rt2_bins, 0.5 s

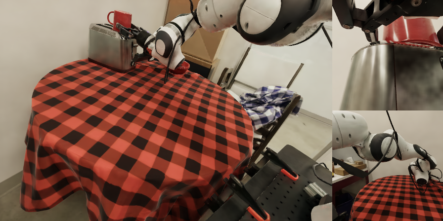R 964 22 218, 90 37 22, 38 -93 2, 88. Camera 168 407 345, 59 -60 -54, -59 -77 22

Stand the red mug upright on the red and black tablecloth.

0 128 128 128 128 128 128 0
